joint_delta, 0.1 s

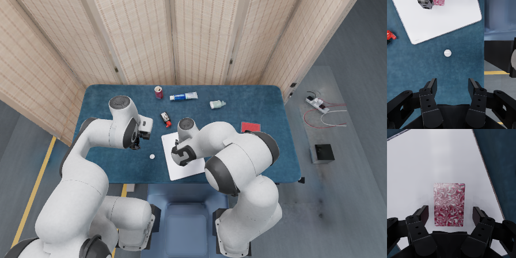R joints 31 16 3 -144 -4 160 -1, 382 15 44, 1 0 -100, -11 -99 0, 68. L joints -1 -39 -1 -159 0 119 44, 323 242 268, -2 2 -100, -100 2 2, 50. Camera -42 -28 1174, 44 1 -90, 6 -100 2

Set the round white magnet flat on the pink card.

R486434508481521451474502 L496552498463495586496500
